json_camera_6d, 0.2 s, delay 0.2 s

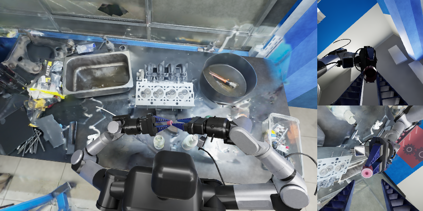R 87 85 794, -80 2 60, -58 26 -77, 51. L 49 88 823, 97 -14 -22, -18 -97 -18, 24. Camera 1165, 1 -39 -92
{"right": {"position": [0.087, 0.085, 0.794], "rotation": [0.176, 0.965, 0.195, -0.577, 0.261, -0.774], "gripper": 0.051}, "left": {"position": [0.049, 0.088, 0.823], "rotation": [0.185, -0.217, 0.959, -0.180, -0.966, -0.184], "gripper": 0.024}}

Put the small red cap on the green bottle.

{"right": {"position": [0.079, 0.086, 0.802], "rotation": [0.176, 0.966, 0.191, -0.578, 0.259, -0.774], "gripper": 0.050}, "left": {"position": [0.049, 0.088, 0.824], "rotation": [0.185, -0.216, 0.959, -0.180, -0.967, -0.183], "gripper": 0.000}}
